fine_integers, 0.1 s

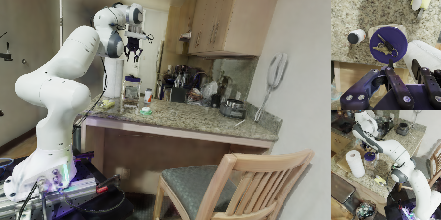R 594 362 288, 0 0 -100, -77 64 1, 37. Camera -200 -662 349, 74 60 -29, 66 -74 16
59407,36154,28798,13335,-28429,-83,3704

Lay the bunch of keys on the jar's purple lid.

60113,36228,28716,13438,-28621,-2,3644
